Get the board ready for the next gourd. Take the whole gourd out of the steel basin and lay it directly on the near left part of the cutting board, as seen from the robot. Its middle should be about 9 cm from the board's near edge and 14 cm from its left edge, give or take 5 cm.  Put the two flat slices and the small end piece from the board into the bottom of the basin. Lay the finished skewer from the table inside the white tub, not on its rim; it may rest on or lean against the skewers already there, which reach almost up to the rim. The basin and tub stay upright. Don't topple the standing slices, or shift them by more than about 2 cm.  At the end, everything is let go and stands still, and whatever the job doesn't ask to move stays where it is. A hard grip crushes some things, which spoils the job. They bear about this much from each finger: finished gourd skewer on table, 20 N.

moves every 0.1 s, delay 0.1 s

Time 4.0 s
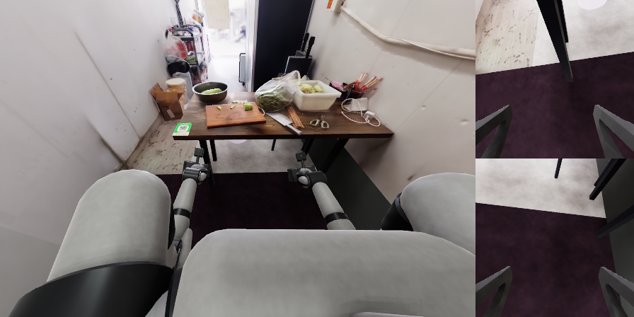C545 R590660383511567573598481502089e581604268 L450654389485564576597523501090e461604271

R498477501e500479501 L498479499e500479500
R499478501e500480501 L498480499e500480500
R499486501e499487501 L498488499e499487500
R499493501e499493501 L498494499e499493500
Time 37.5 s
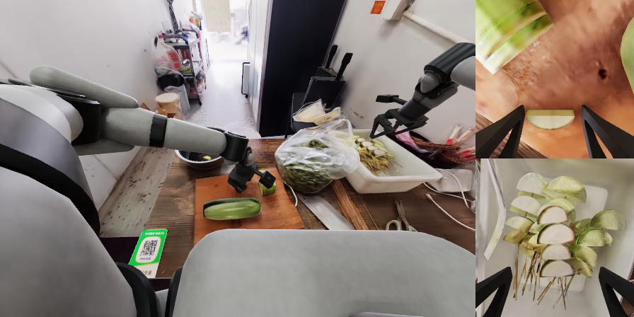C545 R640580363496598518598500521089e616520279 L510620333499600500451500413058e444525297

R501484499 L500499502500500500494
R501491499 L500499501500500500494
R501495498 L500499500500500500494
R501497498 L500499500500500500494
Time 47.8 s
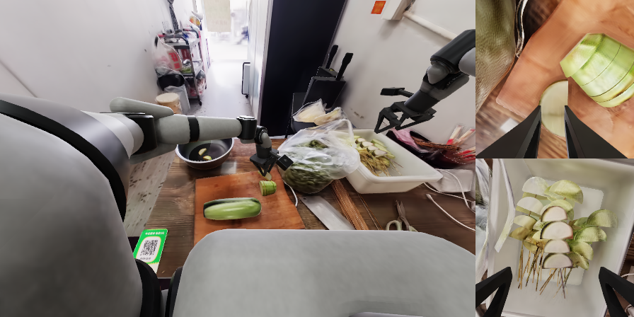C545 R640576363496598518598500520089e616518279 L535618347516597483427500431024e456537307

L499455511500495500495
L494441512500489500507
L475448520500484501500
L459462527500481501500
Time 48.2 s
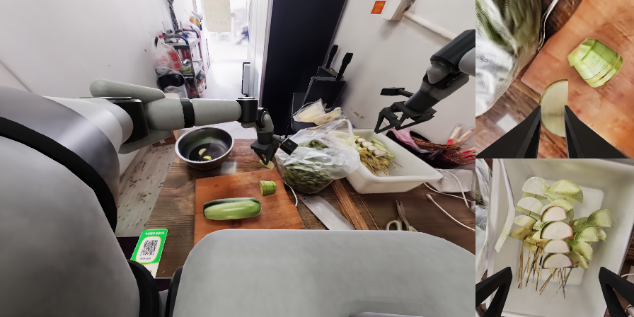C545 R640576363496598518598500520089e616518279 L533599353520597485436501423024e453530305

L446482531500481501500
L443494531499484501500
L444499532499484501500
L444500531499484500500
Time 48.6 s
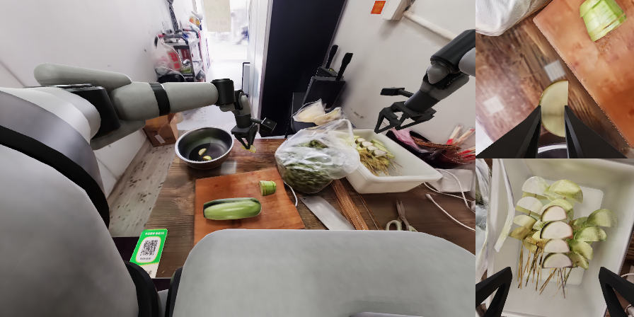C545 R640576363496598518598500520089e616518279 L511595366521597491458501409024e446526301

L446499530499485500500
L446499530499485500500
L447503530499484500500e494510500
L447506529499484500500e497513503
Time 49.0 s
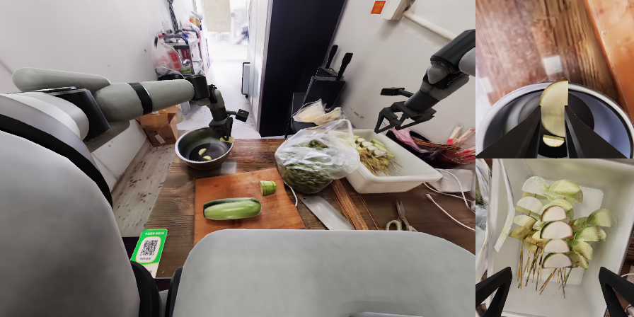C545 R640576363496598518598500520089e616518279 L490595380523597497480501402024e443528300

L457527522498488500500
L468544516498492500500
L490550506
L501547501
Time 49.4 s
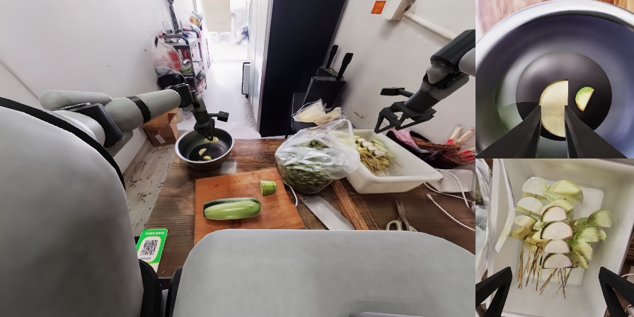C545 R640576363496598518598500520089e616518279 L474610387523597498495499400024e444536302

L504534501
L503524502
L501515502
L502511502
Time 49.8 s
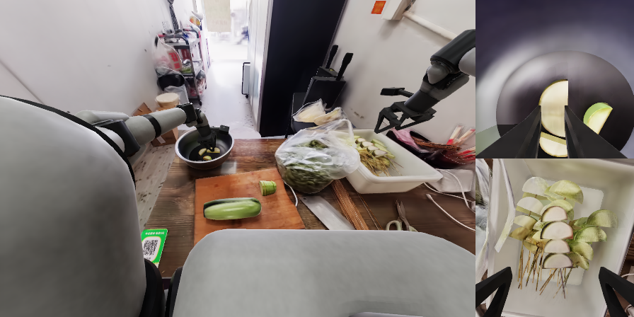C545 R640576363496598518598500520089e616518279 L475621387523597497494499400024e446543304

L501505502
L501501502
L500498502
L500498502
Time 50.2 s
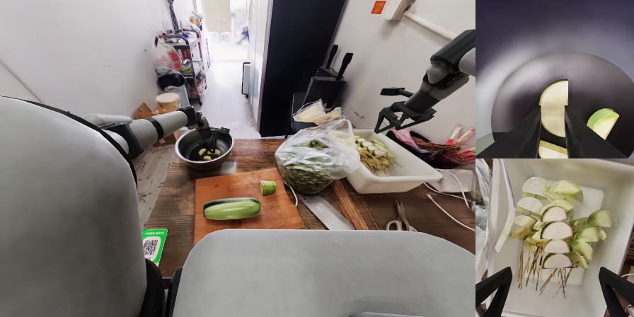C545 R640576363496598518598500520089e616518279 L476623387523597497493499400024e447544304

L500498502
L500498502
L500498502
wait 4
L500499500500500500516
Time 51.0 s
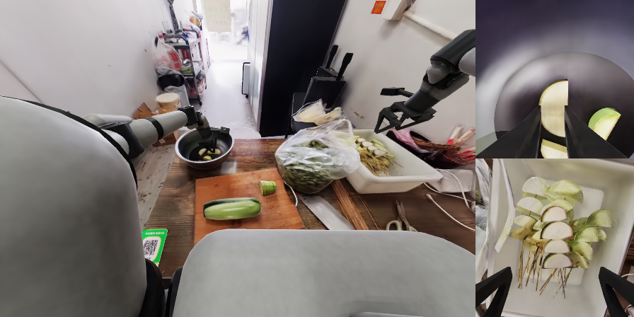C545 R640576363496598518598500520089e616518279 L476623388523597498493499400024e447544304

L500499500500500500516
L500499500500500500509
hold
hold
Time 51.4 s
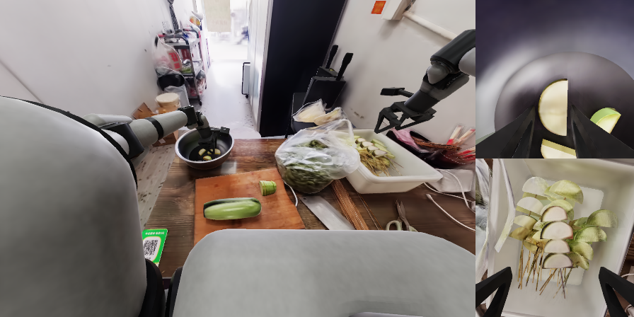C545 R640576363496598518598500520089e616518279 L476623388523597498493499400039e446543304

hold
L500489500
L500478500
L500460498500500500540
L498447497499500500540
L496447495499499500536
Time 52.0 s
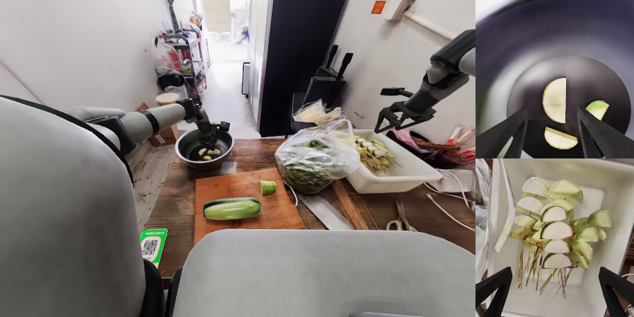C545 R640576363496598518598500520089e616518279 L477610388524597499492501400073e444538302

L496452493499499501517
L497464491498500501507
L498470492
L498480493
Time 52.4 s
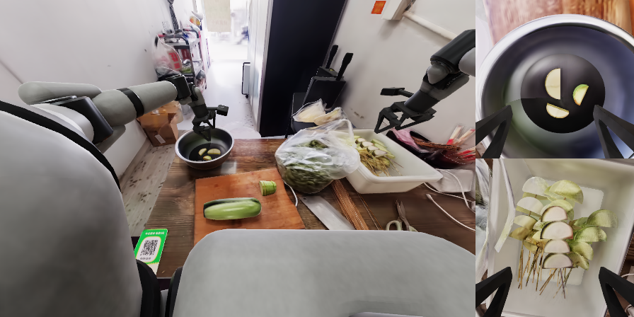C545 R640576363496598518598500520089e616518279 L476594386524597499492501400089e441530300

L499487494
L500495495
L500498495
L500499495
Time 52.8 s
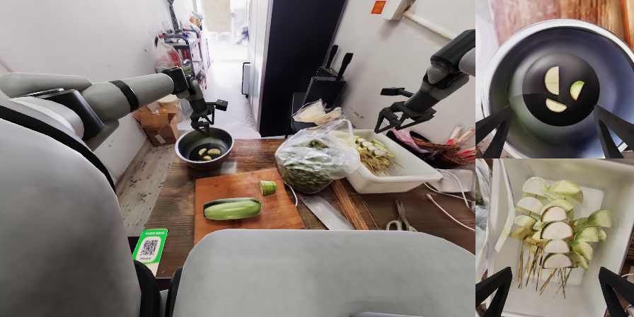C545 R640576363496598518598500520089e616518279 L475591386524597500493501400089e441527299

L500500495
L500499496
L500499496
L500499498
hold
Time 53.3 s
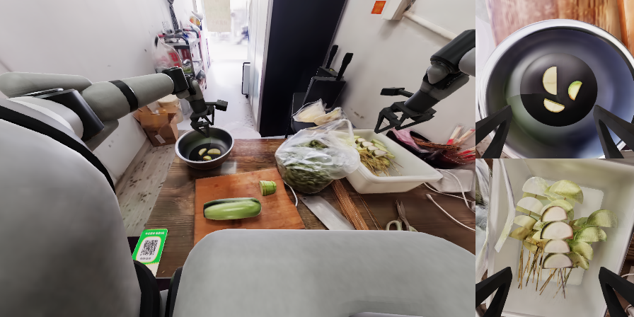C545 R640576363496598518598500520089e616518279 L475591385524597498493500400089e441527299

hold
hold
hold
hold
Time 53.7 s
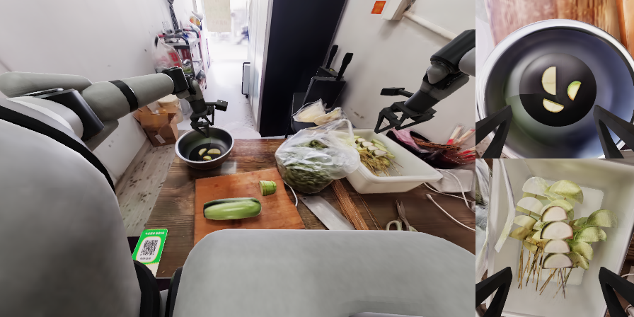C545 R640577363496598518598500520089e616518279 L475591385524597498493500400089e441527299

hold
hold
hold
hold
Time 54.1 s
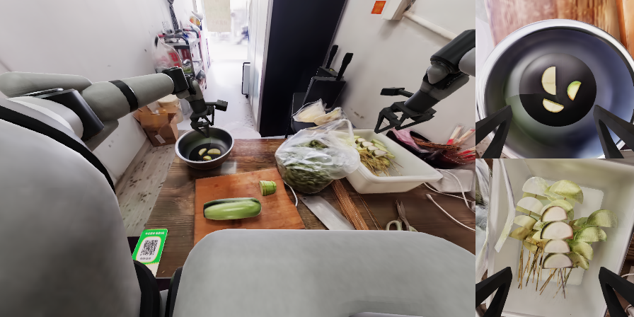C545 R640577363496598518598500520089e616518279 L475591385524597498493500400089e441527299

hold
hold
hold
hold
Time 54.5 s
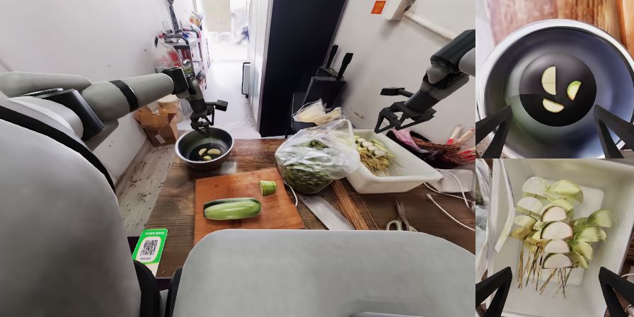C545 R640577363496598518598500520089e616518279 L475591385524597498493499400089e441527299

done
